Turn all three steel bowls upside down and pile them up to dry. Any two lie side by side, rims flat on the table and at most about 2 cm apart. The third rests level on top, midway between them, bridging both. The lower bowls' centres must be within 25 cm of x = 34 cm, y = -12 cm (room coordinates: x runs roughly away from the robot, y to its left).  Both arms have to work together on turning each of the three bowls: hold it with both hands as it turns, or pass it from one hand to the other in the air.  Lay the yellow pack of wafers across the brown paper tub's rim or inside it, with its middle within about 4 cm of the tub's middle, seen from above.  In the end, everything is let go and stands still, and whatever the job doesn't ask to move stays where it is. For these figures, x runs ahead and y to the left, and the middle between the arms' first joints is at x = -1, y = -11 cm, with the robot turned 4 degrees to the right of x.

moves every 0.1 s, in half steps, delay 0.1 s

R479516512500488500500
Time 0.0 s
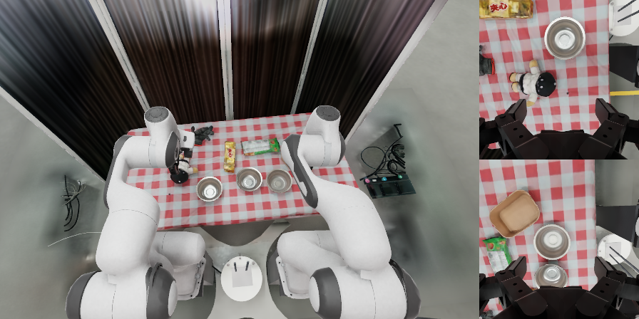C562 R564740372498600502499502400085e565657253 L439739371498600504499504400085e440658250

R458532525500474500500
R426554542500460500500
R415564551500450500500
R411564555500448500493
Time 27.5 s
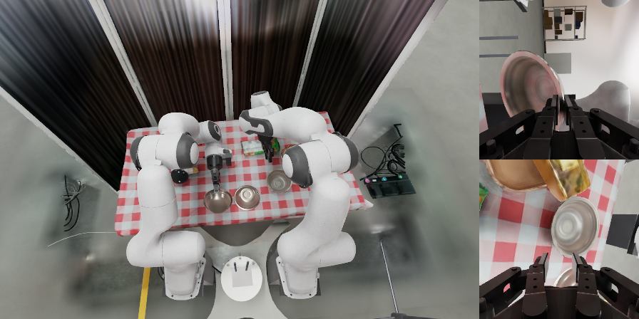C562 R541791402516587454529452417031e558666337 L476780355508496400500400504008e441686355

R518524502506494502500 L501510512
R502506500 L501496506
R500496500
hold
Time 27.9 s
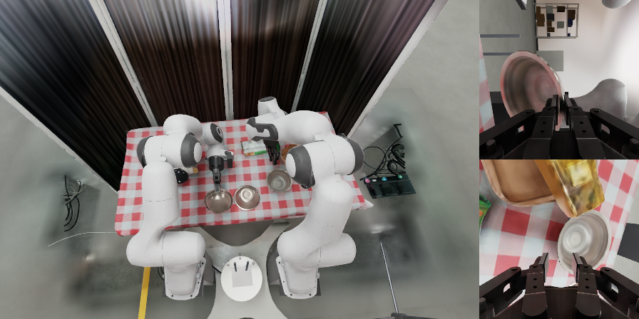C562 R543794402516589457531454417031e560665336 L476781357507496400500400504008e442693359

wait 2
L502520502504498500492
L501538506508498501492
L499538506508500501492
L500524504
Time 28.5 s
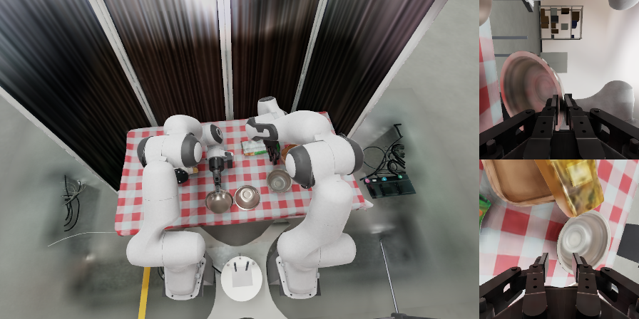C562 R543794401516589457532454417031e560665336 L476787357508500400500400500008e442694360

L499512506504500500492
L500512504
L497508510508500501514
L499506514512502499507
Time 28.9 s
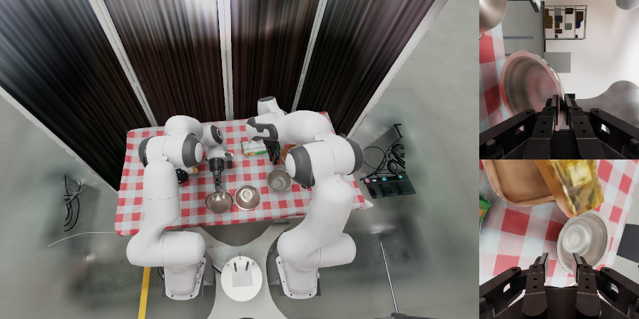C562 R543794401516589457532454417031e560665336 L476790359508504400501400496012e443694359

L498502520518502500517
L498502518518500502509
L497508516520500502520
L497510512520500502512
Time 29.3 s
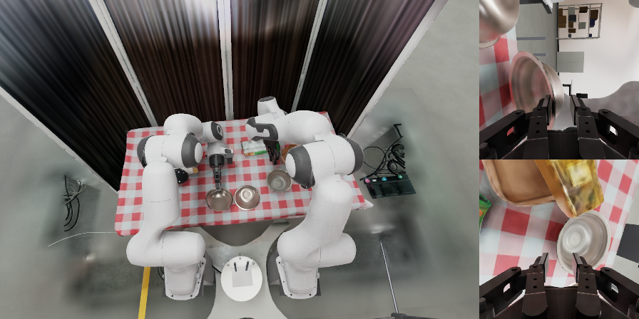C562 R543794401516589457532454417031e560665336 L476790362508515402501401485026e443690357

L497514510522500502524
L499514508522500502516
L498520502524502502527
L498524500524502502520
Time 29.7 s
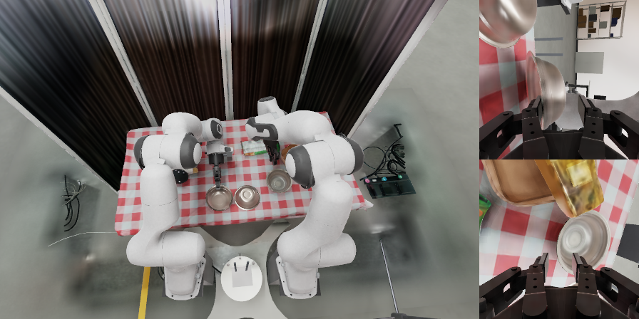C562 R543794401516589457532454417031e560665336 L475794365508533406503406467056e443684353

L498532498526500502520
L498538500526500502511
L498544502526500502508
L500548504526502502500
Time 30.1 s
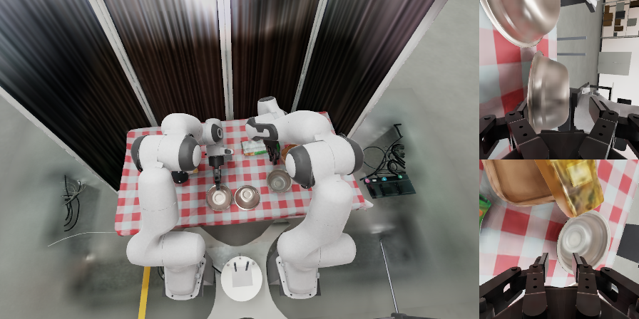C562 R543794401516589457532454417031e560665336 L475801365507548413505412452072e444679350

L496530524516500501500
L494510542
L492492566
L494490572
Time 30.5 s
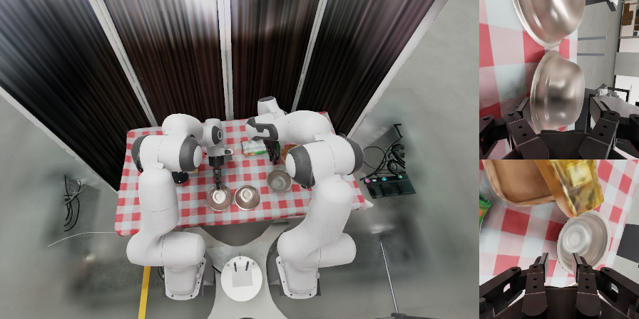C562 R543794401516589457532454417031e560665336 L475805373507555417505416446072e444679350

L495456558
L496422548
L497406530
L498414520
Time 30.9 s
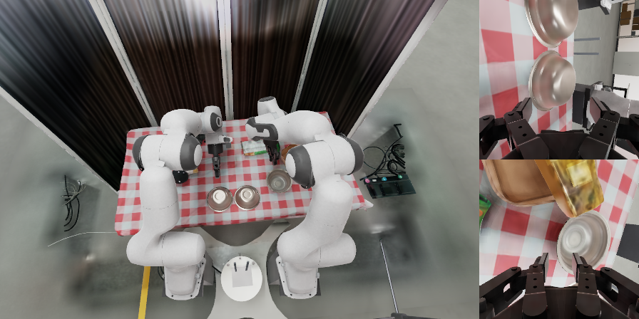C562 R543794401516589457532454417031e560665336 L474791383506555417505416445072e444681351

L500460504
L500490502
L502506498
L502504500
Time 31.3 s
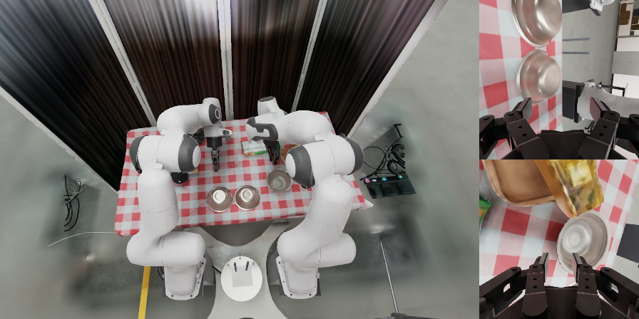C562 R543794401516589457532454417031e560665336 L473786384507554416505416446072e444678349

hold
hold
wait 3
R505526488 L497472490502500496490
R508554477 L494444481504500494490
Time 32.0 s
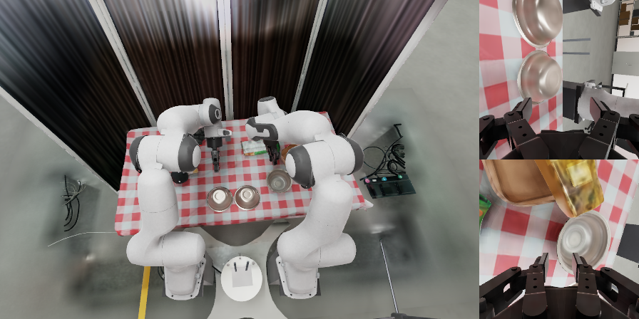C562 R543796400516589456532454417031e560666337 L473783383508555417504416445066e443673344

R510570471 L485400469511498493481
R510564473 L479382464513496489489
R507540483 L477376462515496487480
R507532487 L475380464515496487489
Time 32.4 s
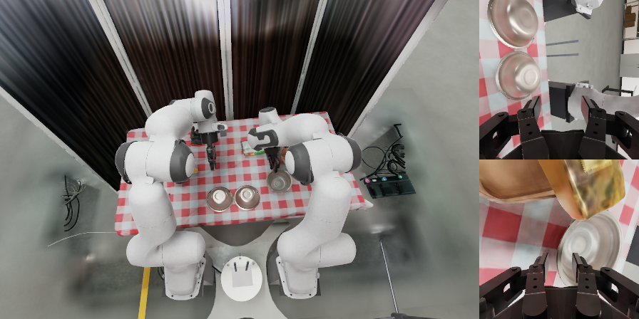C562 R545808395516589456532454417031e560668339 L469759377514562423499422437046e441661326

R504516494502500500469 L479382466515496487484
R502506498502500500469 L479380464513494487492
R500498500502500500473 L478388452515494485494
R500498500500502500482 L479394438517496483500
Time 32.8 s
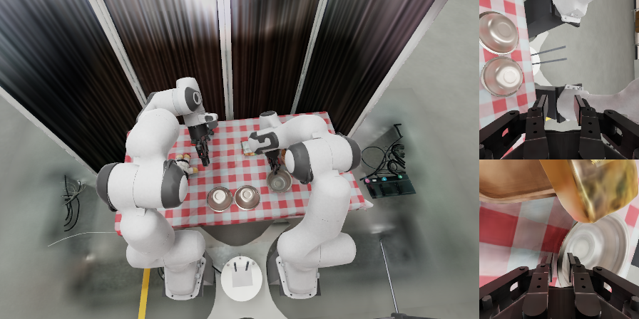C562 R545809394516589457532454417009e560669340 L465734369523569432494431428034e441652304

R500500498500502500491 L490452431513496489500
R500500500500500500492 L499504436507498493500
R490484495498502500492 L505532468
R483468491494504498492 L502514494
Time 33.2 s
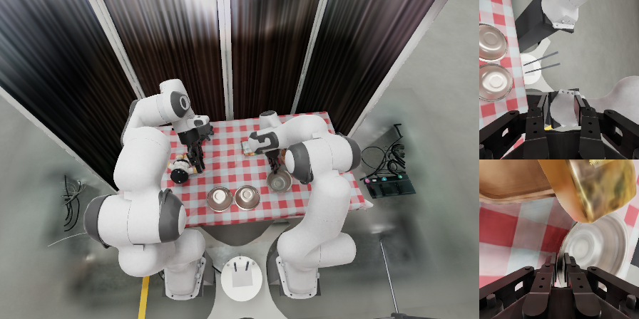C562 R545809394516589457532454417008e560668339 L464733358527571435492434425034e442649290

R456430476485512489492 L499490506
R434408468475516482492 L500494500
R415408461468520477492
R411424458464524475492
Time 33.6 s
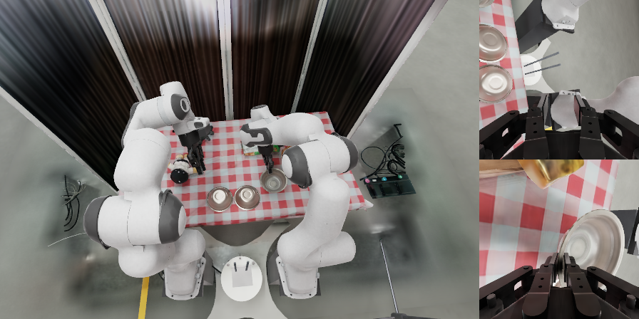C562 R533792387521579442517439423008e556668339 L464732359527571435492434425034e442649289

R415446457460526475492
R417454461462526475492
R417456463462526473492
R417458463462524473492
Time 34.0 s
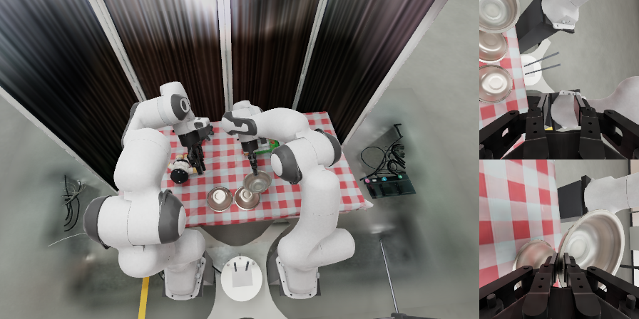C562 R514781376520552417486417445008e548679347 L464732359528571435492435425034e442649289

R417462463462524475492
R419464465462526475492
R419462463462526473492
R417462465462526473492
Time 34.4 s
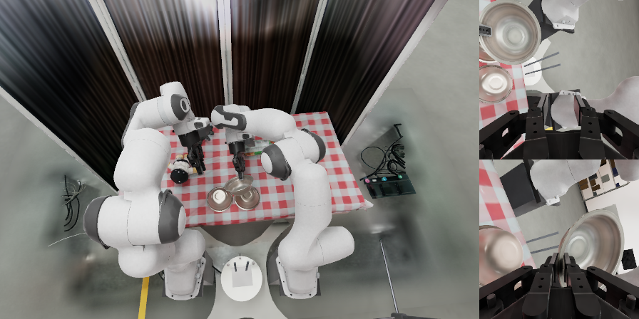C562 R497774368510523403461411475008e542690354 L464732359528571435492435425034e442649289

R413462463462526475492
R413460461462526475492
R432468470472520480492
R448476478479514484492
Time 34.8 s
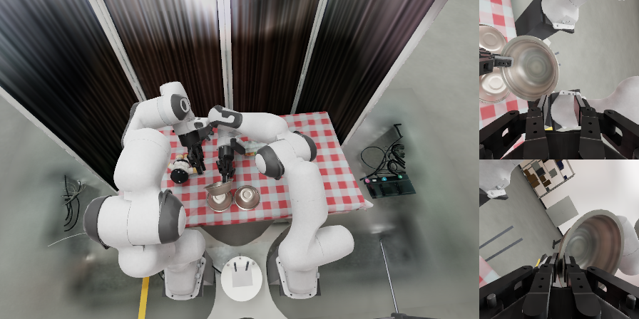C562 R482768361497500400446416501008e539696357 L464732359527571435492435425034e442649289

R477486490491506491492
R494492498
R504498502
hold
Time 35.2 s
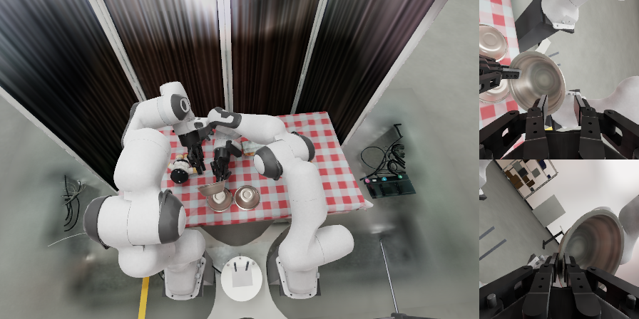C562 R479767360494497400443418506008e538697357 L464732359527571435492435425034e442649289

hold
hold
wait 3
L505512486504496500500
L512524471508494501500
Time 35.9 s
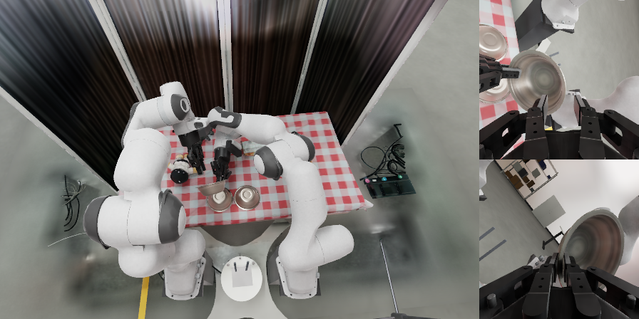C562 R479766360495496400443418506008e538697357 L465733358528572436493435424034e443649286

L520538456510492499500
L522540454508492499500
L519538465506494499500
L516534473
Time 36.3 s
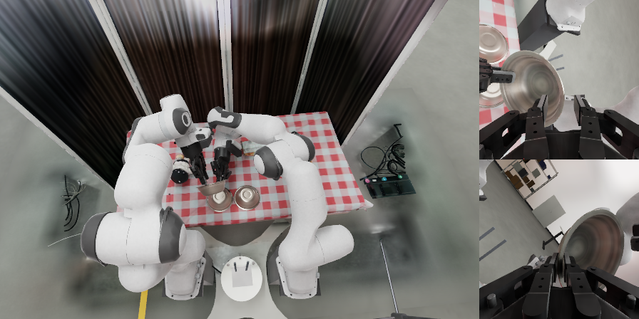C562 R479766360495496400443418506008e538697357 L468740350531574441496439421034e444650279

L512524481502498500466
L509518487502498500466
L504508494502498500469
L504502496502500500478
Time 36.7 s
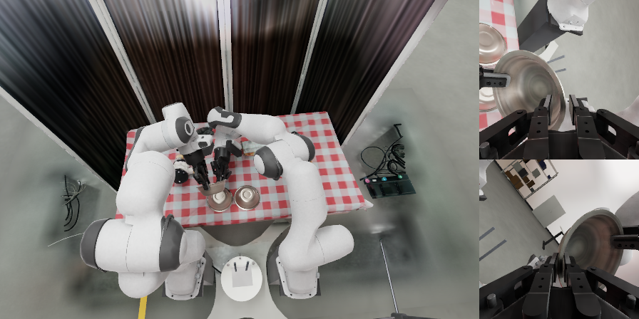C562 R479766360495496400443418506008e538697357 L469743347531575441496440420011e444650275

L502500500500500500487
L502502500500498500491
R498500500500500500523 L502502500500498500491
R498500500500500500523 L502502500500498500491
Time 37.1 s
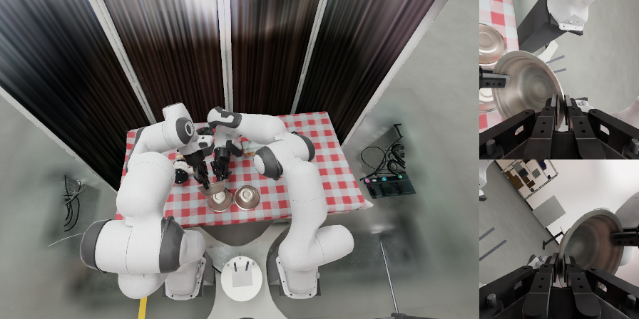C562 R479766360495496400443418506009e538697357 L469743347531575441496440420009e444650275

R498500500500500500522
R500500500500502500512
R502502522
R502502544
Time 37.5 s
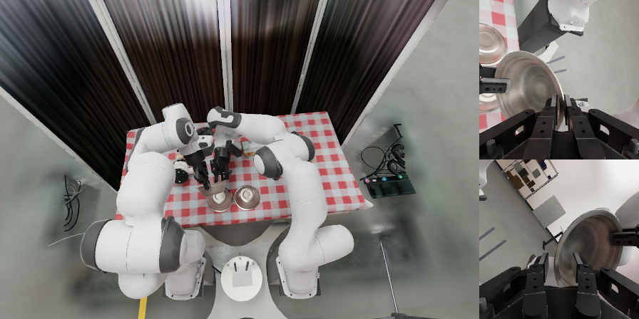C562 R479766362494497400443418506030e539700358 L469744347531575442496440420008e444650275

R504502575
R503504587
R501504554 L508504503494492496492
R498500518 L516508505489484491492
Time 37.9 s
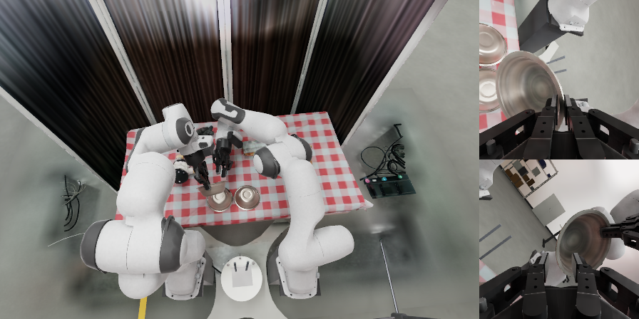C562 R480767375494497400443418506030e539708361 L470744347533574442498439421008e444650277

R497498492 L521518510479472486492
R496498496 L527520514475466484492
L529520516476464480492
L529518514475464482492
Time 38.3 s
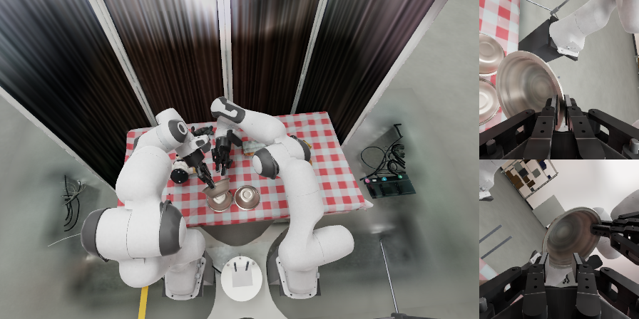C562 R480767374494496400443418506030e538710362 L476747350555559441507426433008e442649285

L529518514475464482492
L529520514475464482492
L529522514475464482492
L527520512475464482492
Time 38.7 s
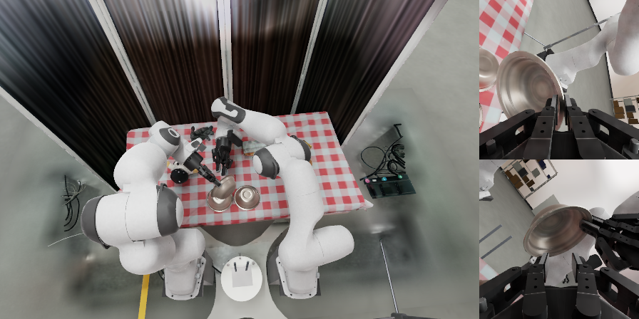C562 R480767374494496400443418506030e539710362 L482751353579537452512413453008e439650294

L529520514475464482492
L529522516476464480492
L529526516476464480492
L529528514475464482492
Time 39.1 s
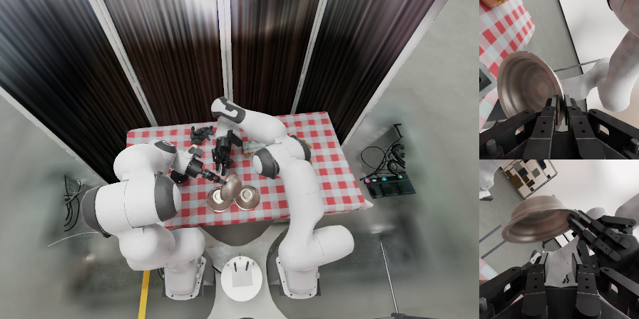C562 R480767374494497400443418506030e539710362 L487755356592520467510405470008e437651301

L529528514475464482492
L531530517475464482492
L531542519475464482492
L535550519475464482492
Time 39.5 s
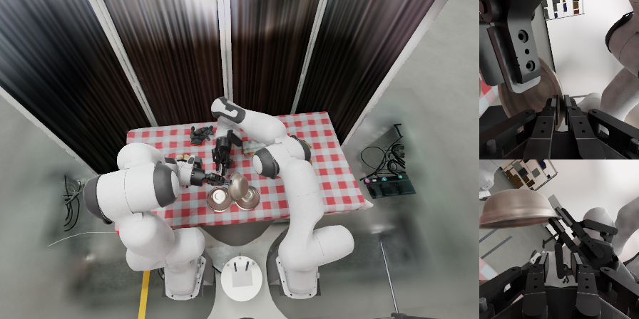C562 R480767374494497400443418506030e539710362 L494763360600501495501400493008e435654313

L531550513483474487492
L523546510489484491492
L509522509494494498492
L502506504
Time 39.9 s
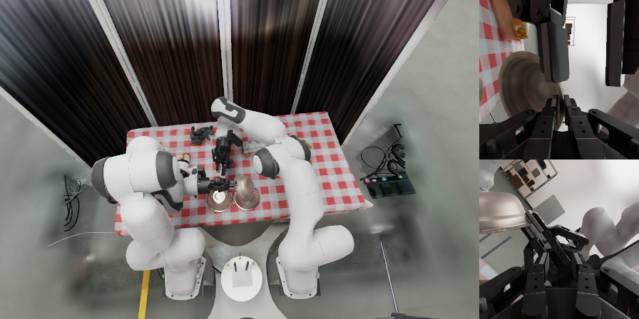C562 R480767374494497400443418506030e539710362 L498770362600496506496400500008e433658323

hold
hold
L500502496
hold
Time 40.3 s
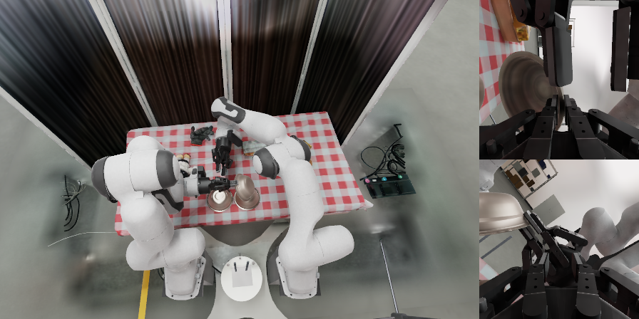C562 R480767374494497400443418506030e539710362 L498770362600496506496400500008e433658324

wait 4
L502520500502500504492
L502538500501500510492
L504538500499500510492
L504520502
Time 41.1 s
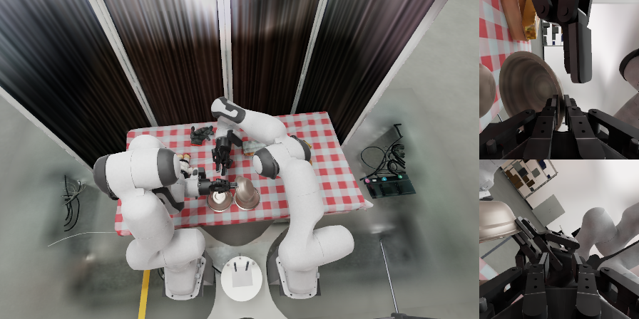C562 R480767374494497400443418506030e539710362 L498776362600501505501400500008e433659326

L502512502500500502492
L500514502500500504492
L494510501501500508514
L488502501501500512507
